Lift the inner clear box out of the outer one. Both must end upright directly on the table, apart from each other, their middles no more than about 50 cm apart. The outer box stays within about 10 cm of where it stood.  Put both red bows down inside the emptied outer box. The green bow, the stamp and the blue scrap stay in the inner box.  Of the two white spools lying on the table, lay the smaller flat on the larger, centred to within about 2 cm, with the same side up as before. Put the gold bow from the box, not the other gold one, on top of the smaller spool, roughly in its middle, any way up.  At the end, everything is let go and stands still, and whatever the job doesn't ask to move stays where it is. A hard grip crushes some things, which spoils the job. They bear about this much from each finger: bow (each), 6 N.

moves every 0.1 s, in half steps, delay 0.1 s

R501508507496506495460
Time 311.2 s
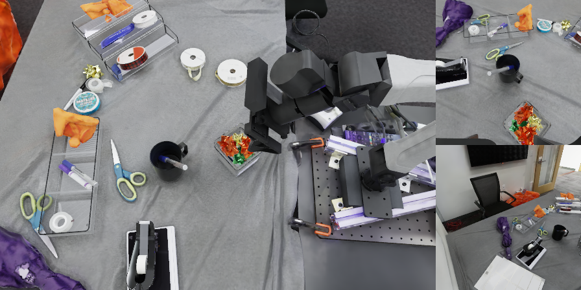C564 R519658331430571508510500599074

R502518516493512491460
R506532526488524482462
R508550539483534472484
R515568544479540463505
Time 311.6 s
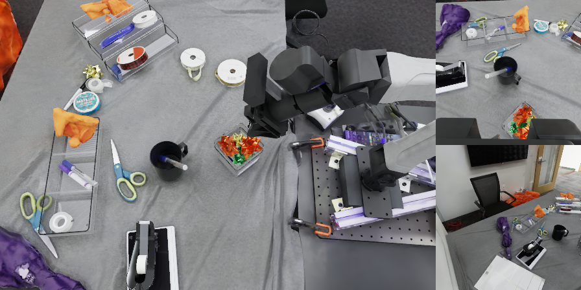C564 R518657333430571509515502599020

R526578546478542459500
R530578545476544457500
R532574544476544457500
R532572544476544457500
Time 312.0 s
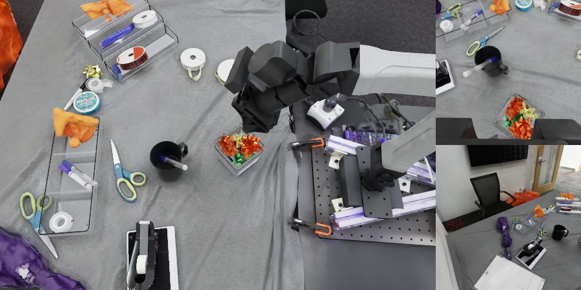C564 R518665340442580514534508594021

R534572542476546457500
R537572540475546456500
R536568535475542459500
R536556525480534465500
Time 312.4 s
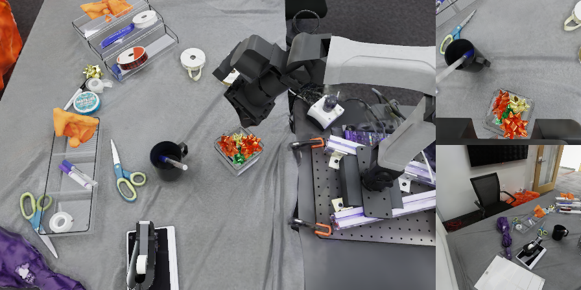C564 R518672347458589515553511584021

R535548518484528470500
R533542512485524471500
R528540513484524474500
R528540513484522474500
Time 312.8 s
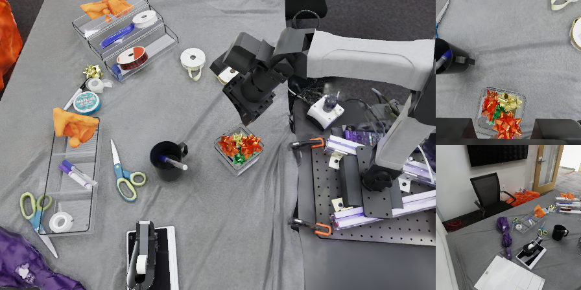C564 R519676351468594514564511576021

R529538510486518476500
R526536507487516477500
R526534507487516477500
R526534507487518477500
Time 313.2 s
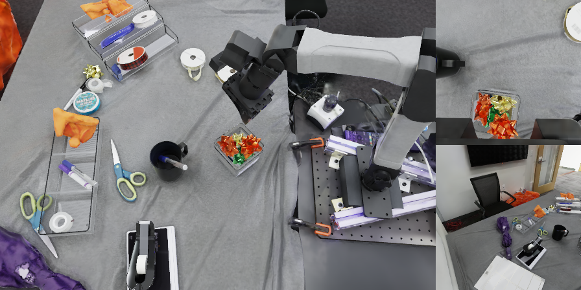C564 R519679353473596513570510571021

R525532506488516479500
R526528500491512482500
R526524497492508483500
R523522497492506483500
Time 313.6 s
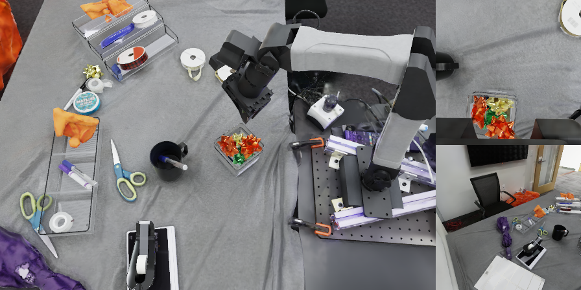C564 R519680355477597512573509567021

R523522497493506485500
R523522497493506485500
R522520498494504487500
R516514498495504491500
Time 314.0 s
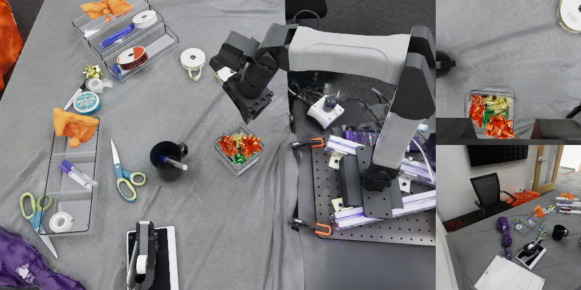C564 R521681354480597511575508566021

R510508500498502494500
R504504499
hold
hold
